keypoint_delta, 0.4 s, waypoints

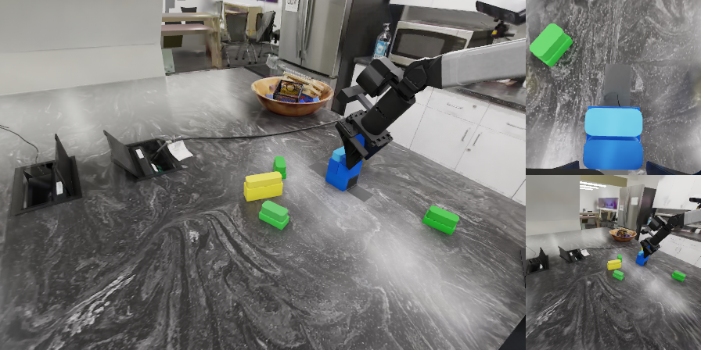R 265 363 596, -30 88 36, 76 0 64, 74. Camera 454, 3 58 82, 100 -5 0

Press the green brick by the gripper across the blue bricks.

R559462456493494500487494506
